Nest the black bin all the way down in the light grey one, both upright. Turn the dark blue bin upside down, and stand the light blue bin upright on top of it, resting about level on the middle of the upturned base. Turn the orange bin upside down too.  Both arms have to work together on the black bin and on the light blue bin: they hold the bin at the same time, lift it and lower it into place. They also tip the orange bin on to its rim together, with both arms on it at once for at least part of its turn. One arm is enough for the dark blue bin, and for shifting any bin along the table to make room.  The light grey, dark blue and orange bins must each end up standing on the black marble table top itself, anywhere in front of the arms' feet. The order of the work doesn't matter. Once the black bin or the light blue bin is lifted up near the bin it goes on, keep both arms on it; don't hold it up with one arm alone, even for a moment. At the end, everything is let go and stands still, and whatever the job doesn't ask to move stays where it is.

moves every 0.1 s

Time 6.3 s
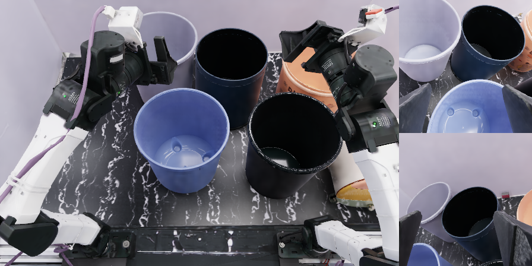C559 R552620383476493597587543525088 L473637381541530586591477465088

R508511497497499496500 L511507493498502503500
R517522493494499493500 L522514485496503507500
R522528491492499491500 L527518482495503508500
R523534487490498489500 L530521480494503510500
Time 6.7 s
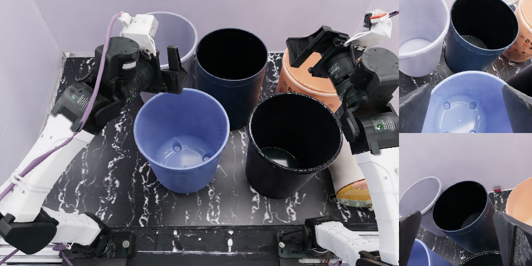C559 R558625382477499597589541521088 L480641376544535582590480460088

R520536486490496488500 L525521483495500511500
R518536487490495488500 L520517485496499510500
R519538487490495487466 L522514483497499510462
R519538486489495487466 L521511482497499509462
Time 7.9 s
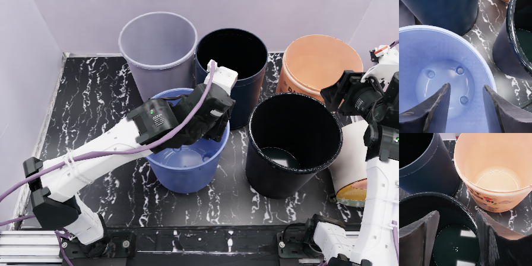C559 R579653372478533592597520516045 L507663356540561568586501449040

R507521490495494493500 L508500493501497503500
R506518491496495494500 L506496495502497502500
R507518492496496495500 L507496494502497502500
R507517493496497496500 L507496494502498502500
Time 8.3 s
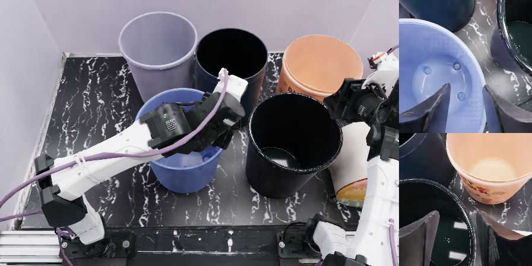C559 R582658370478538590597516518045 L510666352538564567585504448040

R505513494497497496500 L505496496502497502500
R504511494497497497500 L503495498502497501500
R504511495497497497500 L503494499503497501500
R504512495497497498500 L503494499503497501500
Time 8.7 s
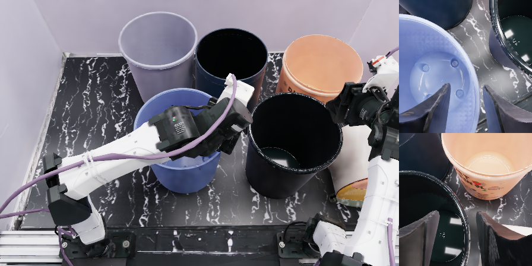C559 R584660368478541589597513518045 L512668350536566566585506447040

R504512496497497498500 L504494499503497501500
R503512496497497499500 L503493499503497500500
R501509497498498499500 L500491501503497499500
R500507498 L498489503503497499500
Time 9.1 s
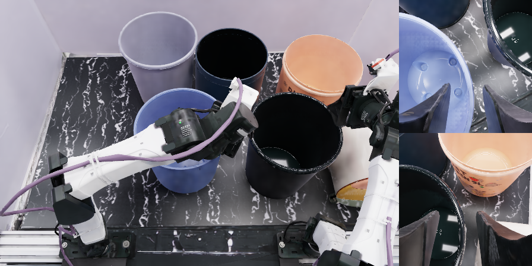C559 R585661367478543588598512519045 L513669349536566566584507447040

R499506499 L498489504503497499500
R499505499 L498489504503497499500
R499504499 L498489504503497499500
R499504499 L498491503503497499500
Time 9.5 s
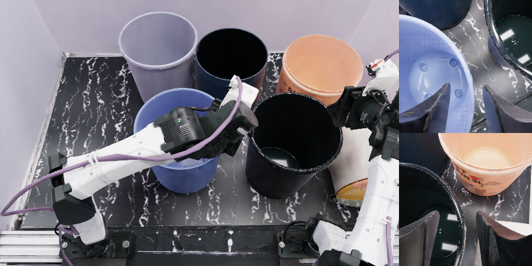C559 R585662367478543587597512519045 L513667350536565567585507448040

R499502499 L498494502502498499500
L499498501
hold
hold
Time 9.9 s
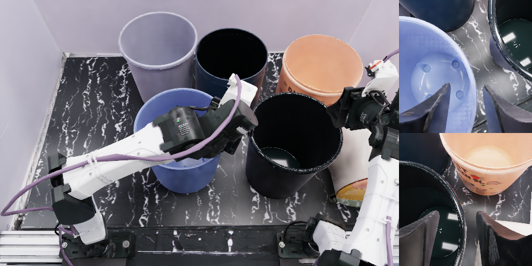C559 R585663367477543587597512520045 L513666350535564569586508449040

hold
L501515499
L501530499
L501531499
L500534499
L503528499502500495500
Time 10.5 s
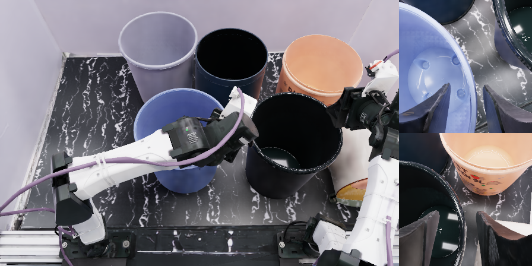C559 R585663367477543587597512520045 L512678350531567567585511449040

L503521499502500494500
L503510499502500494460
L504497501502500494460
L502494501502500494473
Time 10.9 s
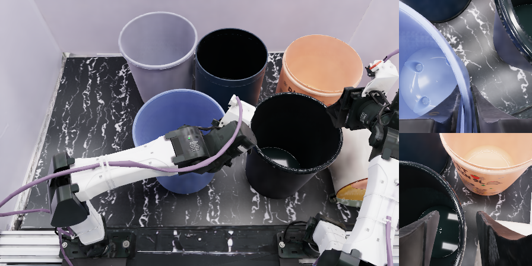C559 R585663367477543587597512520045 L513683350532566568586510449010

L499496501501500496491
L499496501501500496491
L500496501501500496491
L491496504501501497491
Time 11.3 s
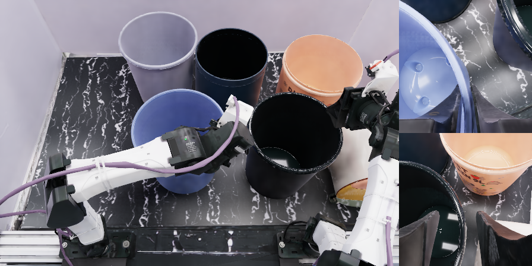C559 R585663367477543587597512520045 L512682349533565568586509449010

L483495508
L470496512500503499491
L461499516499504500491
L465502515499504503491
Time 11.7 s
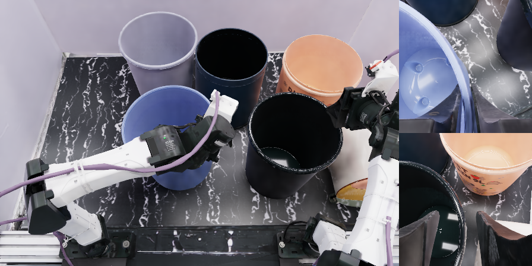C559 R585663367477543587597512520045 L504679352537562569586504450010

L464506512499505505491
L465508511498507506491
L464509510498508506491
L458508512498507506491
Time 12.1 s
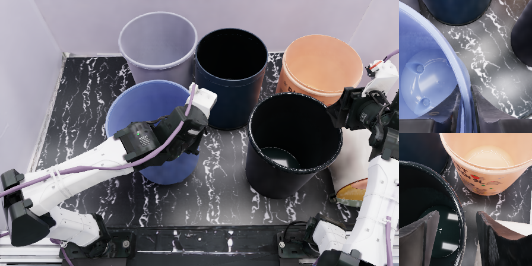C559 R585663367477543587597512520045 L493679357539561569585504448010

L458509511498508506491
L462508510498509505491
L461507511498509505491
L461507511498510505491
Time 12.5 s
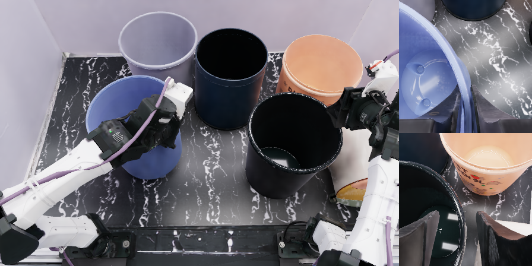C559 R585663367477543587597512520045 L479679361539562568585505447010

L463507510498510504491
L463507509498510504491
L463507509498511504491
L466507508498512504491
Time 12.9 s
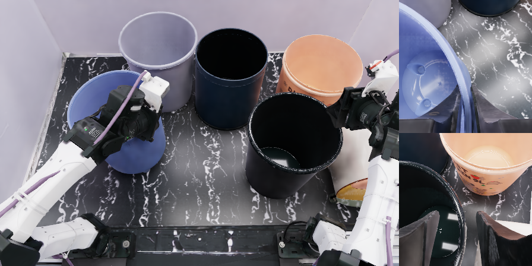C559 R585663367477543587597512520045 L466679366540561568584505446010

L465507508497512504491
L465508507497513503491
L467507506497513503491
L466507506497513502491
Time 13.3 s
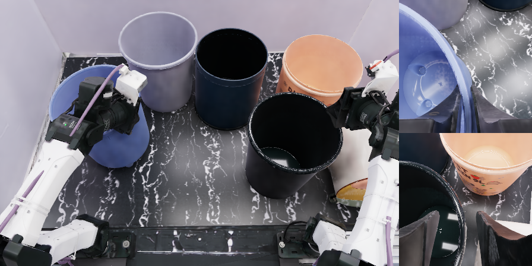C559 R585663367477543587597512520045 L452679371540562567583507444010

L467506506497514502491
L470505507497514501491
L469504509497514501491
L469501510497514500491
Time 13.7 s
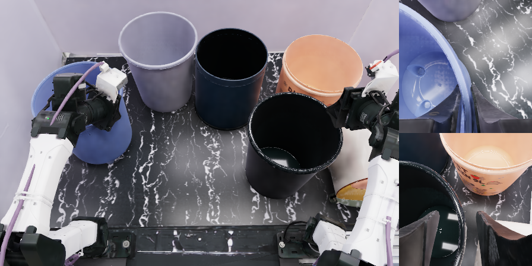C559 R585663367477543587597512520045 L439681375542563565580508441010

L472499509498514499491
L470499509498514498491
L469499508498514498491
L474498507498513497491
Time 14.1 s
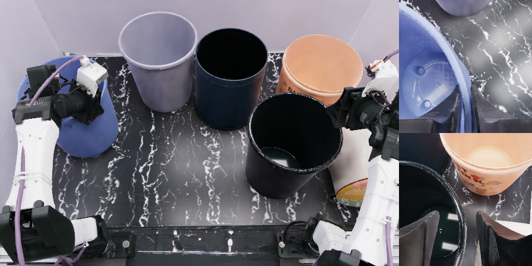C559 R585663367477543587597512520045 L426681380544564563577508437010

L473500507498512498491
L474501506498512497491
L483499503498511496491
L493498500499509496491
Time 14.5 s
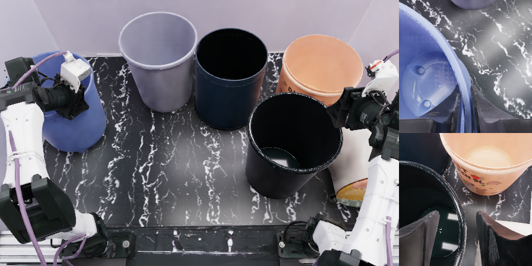C559 R585663367477543587597512520045 L416682383546565560574509433010

L504498496499508496527
L509496495498506495527
L509496496498505494524
L509495496498505494500
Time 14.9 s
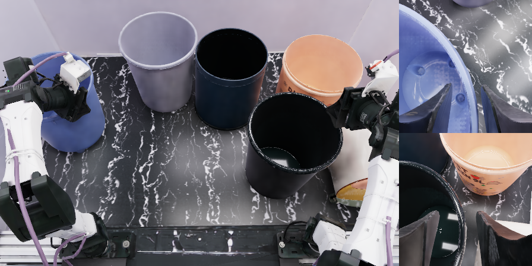C559 R585663367477543587597512520045 L416682383547565559572510432036

L509495496498505494500
L508496497498504494500
L506501497498503494500
L504488497497502496500
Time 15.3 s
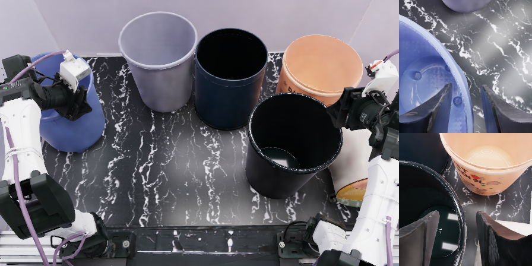C559 R585663367477543587597512520045 L418680383551564557570507429036

L502472498
L501457499
L501467497
L514478500498502498500
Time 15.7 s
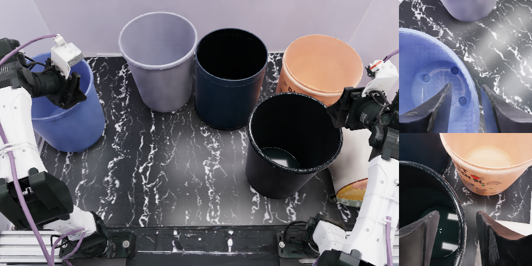C559 R585663367477543587597512520045 L417668384552562559570509429036

L524487506496505497500
L524490510496505497500
L532492516498506497500
L535497516498506497500
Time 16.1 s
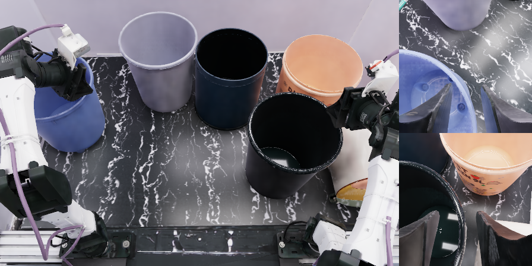C559 R585663367477543587597512520045 L424665387557562554565506424036

L539498519499507497500
L540496524500507498500
L539495527502506498500
L538495527503505498500
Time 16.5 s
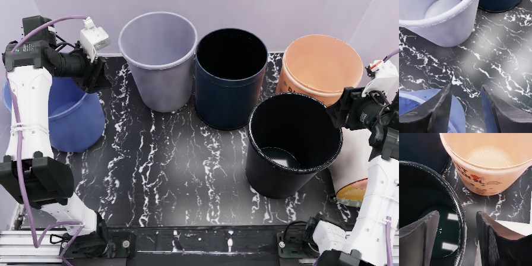C559 R585663367477543587597512520045 L437665393564561546556503417036

L539495527503505498500
L539495528504505498500
L538494528504505498500
L539496528504505498500
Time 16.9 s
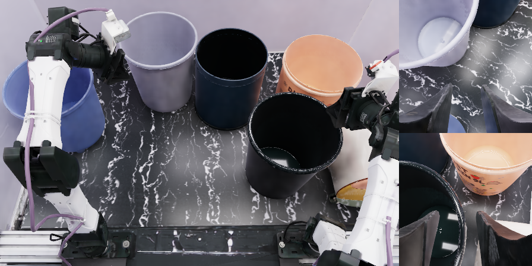C559 R585663367477543587597512520045 L449665399570559541549503413036

L541496527504505498500
L540496526504505498500
L542496525504505497500
L542496525505504497500
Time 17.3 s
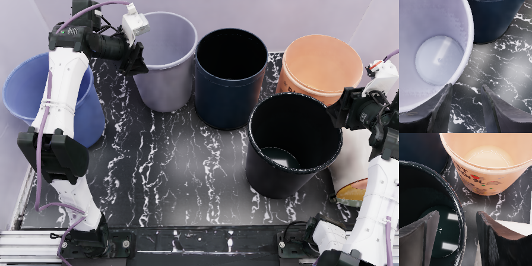C559 R585663367477543587597512520045 L461665406574557536542503409036

L540497523505504497500
L531496518504502498500
L526495516504502498500
L522495515504501498500
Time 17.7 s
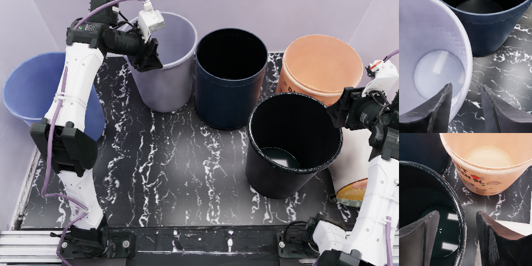C559 R585663367477543587597512520045 L470666410577555533537504407036

L522496514504501498500
L522497512504501498500
L520498510503501498500
L517496510503500498500
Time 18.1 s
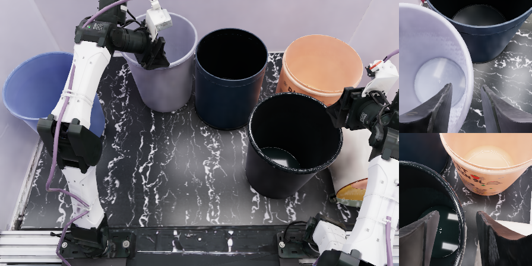C559 R585663367477543587597512520045 L474666412578554532535505406036

L516495510504500498500
L516495509504500498500
L516496508503501498500
L515496508503501498500
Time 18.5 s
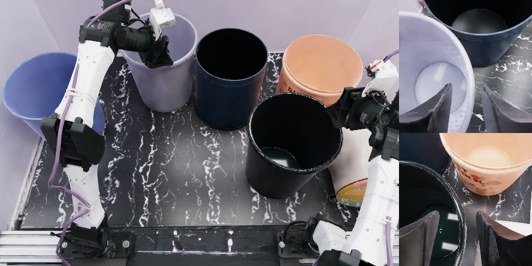C559 R585663367477543587597512520045 L477666414579552531534506406036

L512496507
L509497505
L508495503
L508495503
L508495503
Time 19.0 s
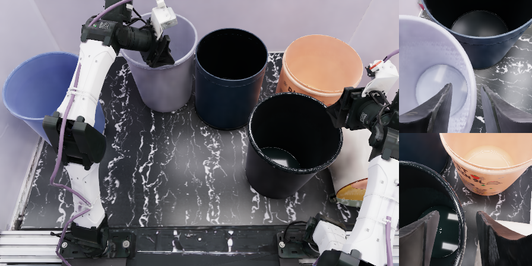C559 R585663367477543587597512520045 L478666415580552531533506406036

L508495503
L507496503
L504497503
L501498503
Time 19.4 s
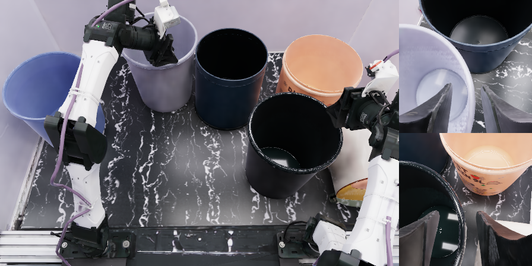C559 R585663367477543587597512520045 L480665415581550531532507406036

L499500503
L498501502
L498501501
L498501501
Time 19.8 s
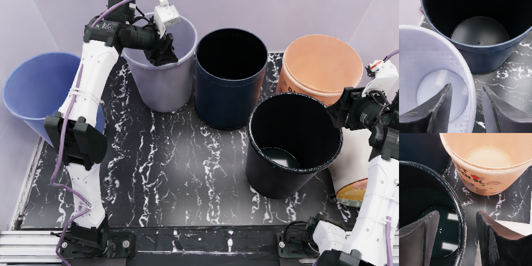C559 R585663367477543587597512520045 L480665415581550532533507406036

L498501501
hold
hold
hold
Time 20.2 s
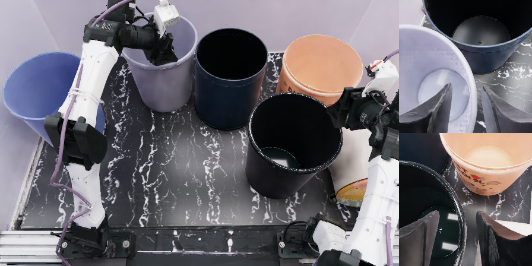C559 R585663367477543587597512520045 L480665416580550533534507406036

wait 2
L500517500498499505500
L500532499496499509500
L500533499496499509500
L502545497494500511500
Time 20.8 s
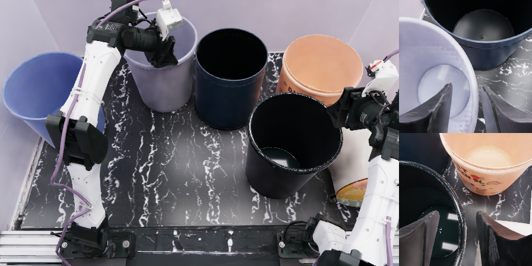C559 R585663367477543587597512520045 L480669416577555533535508407036

L501551498493499513500
L500544498494500511500
L500533499496500508464
L499520498498501504464
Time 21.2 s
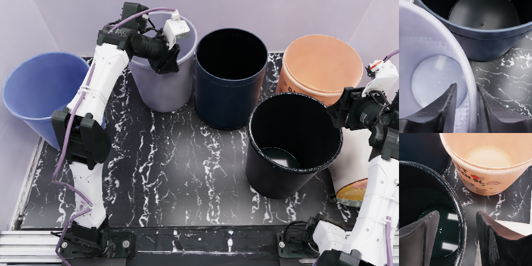C559 R585663367477543587597512520045 L480678416572562532535507407018

L498513497498501503476
L499511497498501502490
L499511496498501502490
L499511496498501502489
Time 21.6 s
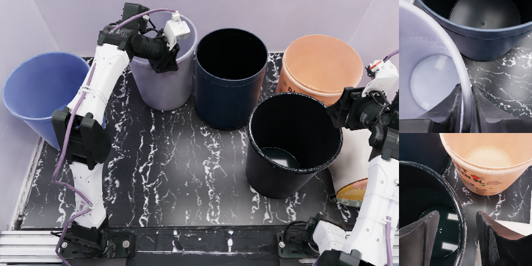C559 R585663367477543587597512520045 L480679416572562532535508407012

L494500492
L491491488498500502490
L485489475498499502490
L480487461497498501490
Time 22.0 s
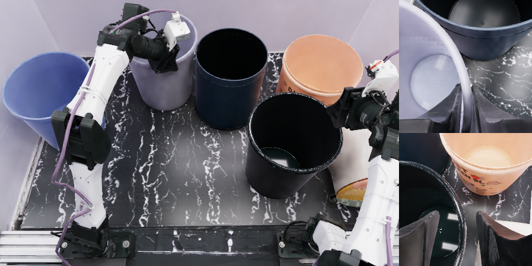C559 R585663367477543587597512520045 L480679415571563531534509406012

L482487461497498501490
L484487454497497501490
L488488456
L491490460
